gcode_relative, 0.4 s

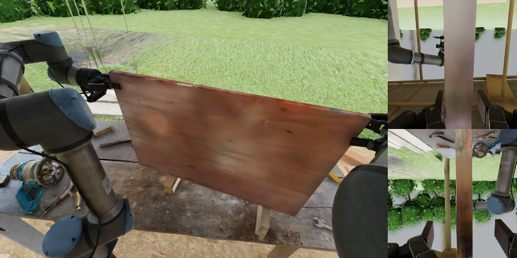R 299 -450 547, 21 95 -21, -98 21 -3, 72. L 422 246 543, -11 -99 2, 99 -11 -1, 42. Camera -113 -142 844, 74 16 -65, 22 -98 0

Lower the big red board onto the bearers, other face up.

T1 G91 G1 X6.9 Y5.0 Z-2.4 A-0.4 B-2.4 C-9.1 S71.9
T2 G91 G1 X12.4 Y-1.5 Z0.3 A0.6 B0.0 C10.1 S41.1
